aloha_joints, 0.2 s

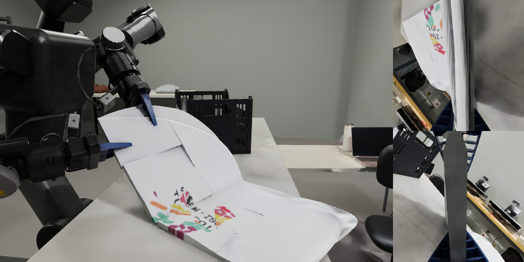R joints -4 -86 64 -124 -64 -55 -154, 312 -175 142, 77 64 6, 45 -60 66, 3. L joints 59 179 90 -128 -123 -63 -84, 356 -92 189, 56 -38 -74, -45 61 -65, 11. Camera 590 -854 337, -14 97 -21, 99 15 0
[1.023, 3.131, 1.566, -2.235, -2.143, -1.092, -1.463, 0.10, -0.071, -1.508, 1.114, -2.173, -1.117, -0.955, -2.693, 0.03]

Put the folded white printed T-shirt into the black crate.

[1.024, 3.131, 1.566, -2.235, -2.143, -1.092, -1.463, 0.00, -0.071, -1.508, 1.114, -2.173, -1.117, -0.955, -2.693, 0.00]
